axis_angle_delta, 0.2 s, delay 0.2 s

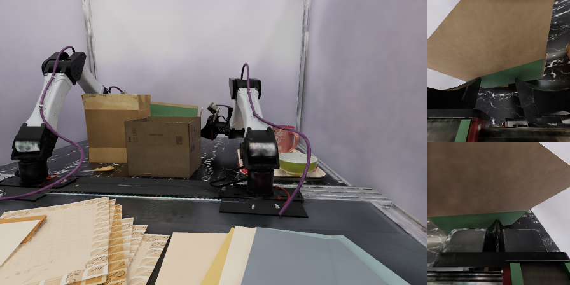R 535 -58 64, 18 98 2, 94 -17 30, 0. L 508 214 97, 23 -94 -24, -87 -9 -48, 86. Camera -557 -257 250, 97 12 -20, 12 -99 0

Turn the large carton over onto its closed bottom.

right position: -0.9 0.7 -0.9; rotation: 0.03 -0.17 0.99 2.0
left position: -0.6 -1.4 -2.7; rotation: -0.13 0.90 -0.41 3.8; gripper: 8.6
